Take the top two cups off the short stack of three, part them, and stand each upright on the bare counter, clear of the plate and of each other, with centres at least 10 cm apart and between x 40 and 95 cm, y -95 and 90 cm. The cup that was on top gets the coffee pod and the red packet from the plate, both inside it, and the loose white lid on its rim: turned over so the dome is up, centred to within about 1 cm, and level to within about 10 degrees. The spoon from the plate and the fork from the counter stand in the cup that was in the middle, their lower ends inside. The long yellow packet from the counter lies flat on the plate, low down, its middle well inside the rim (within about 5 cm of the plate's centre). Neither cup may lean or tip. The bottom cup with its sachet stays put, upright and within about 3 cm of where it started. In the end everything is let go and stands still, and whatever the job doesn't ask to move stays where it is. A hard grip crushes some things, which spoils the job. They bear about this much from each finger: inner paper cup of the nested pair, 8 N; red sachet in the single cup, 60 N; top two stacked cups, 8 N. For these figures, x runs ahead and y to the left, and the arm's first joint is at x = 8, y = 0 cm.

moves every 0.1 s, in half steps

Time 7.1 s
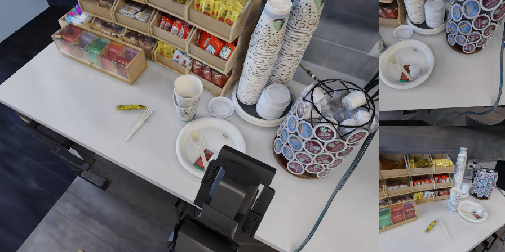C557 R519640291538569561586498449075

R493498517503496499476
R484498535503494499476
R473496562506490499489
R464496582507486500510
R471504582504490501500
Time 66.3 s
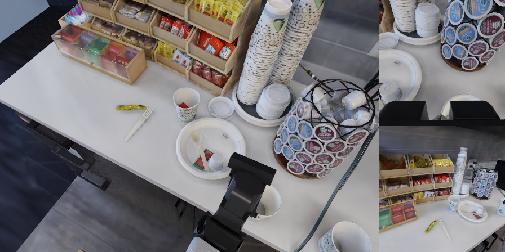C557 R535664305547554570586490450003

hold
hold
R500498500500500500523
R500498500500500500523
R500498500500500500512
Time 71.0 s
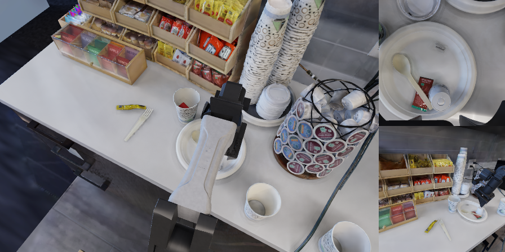C557 R517670333512595530594499466057

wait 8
R504510505
R504522508
R505534511
R507544512
R507550512
R506548509
R506544509
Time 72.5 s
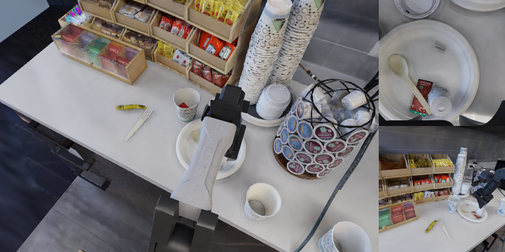C557 R517674334511595530594499466057

R506538509
R506538509
R504538508
R506538506
R504532505
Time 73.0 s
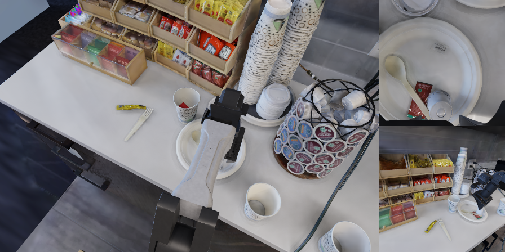C557 R517678334511595530594499466057

R504526505
R504522505
R505522503
R503522502
R502518501
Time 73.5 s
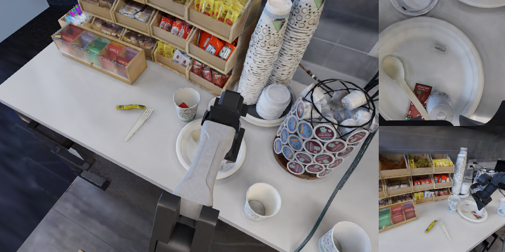C557 R517679334512595530594499466057

R503512502
R503504502
hold
hold
R501500498500500500472
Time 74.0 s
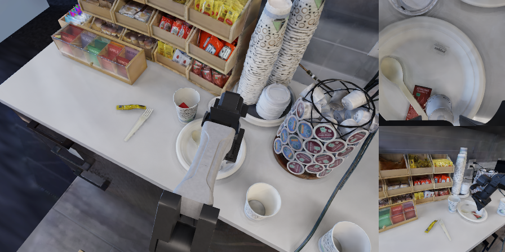C557 R517681335512594531594499466050

R501500498500500500472
R501500498500500500485
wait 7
R500486500503500499500
R500474500506500499500
R502450501511500495500
